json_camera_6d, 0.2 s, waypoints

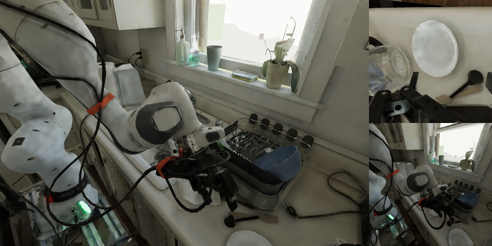R 96 219 472, 43 90 5, -55 21 81, 84. Camera 575, 0 -84 -54
{"arm": {"position": [0.096, 0.219, 0.472], "rotation": [-0.718, 0.375, -0.586, -0.549, 0.212, 0.808], "gripper": 0.084}}

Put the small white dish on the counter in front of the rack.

{"done": true}
